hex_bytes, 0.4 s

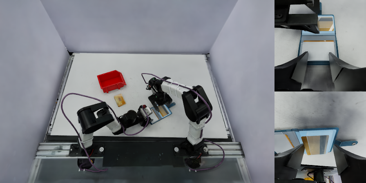R 169 927 430, 10 100 2, 87 -10 48, 70. L 80 924 368, 83 30 46, 48 0 -88, 50. Camera 946, 0 86 51, 100 0 0

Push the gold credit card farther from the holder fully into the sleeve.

7FC7F97FF8008008004328008008007F680080378E
